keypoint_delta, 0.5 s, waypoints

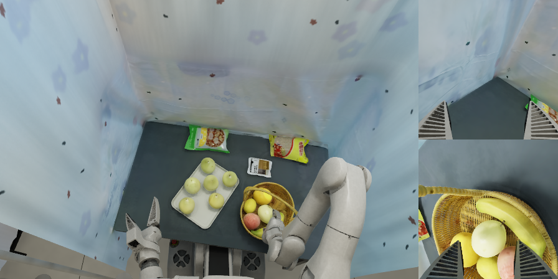R 278 1271 306, 9 84 54, -41 52 -75, 83. L -251 1138 320, -27 37 89, 85 -34 40, 119. Camera 1374, 1 87 48, 100 -1 0

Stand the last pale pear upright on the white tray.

R503555535498498498490494513 L500500500504499502496502498
